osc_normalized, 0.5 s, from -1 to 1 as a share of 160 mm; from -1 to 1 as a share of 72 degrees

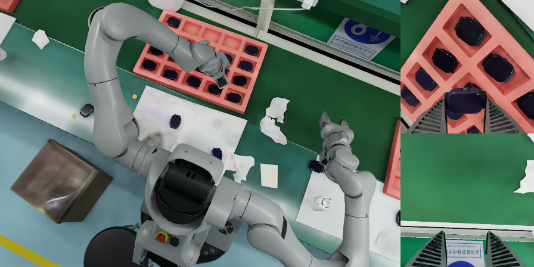R 456 -367 173, 71 3 -71, -5 100 0, 61. L 496 109 98, 35 -6 -94, -71 64 -30, 58. Camera -70 -63 1392, 21 10 -97, 41 -91 -1

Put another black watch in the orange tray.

[0.000, 0.000, 0.000, 0.000, 0.000, 0.000, -0.03, 0.770, 0.048, -0.082, 0.195, -0.060, -0.403, 0.14]
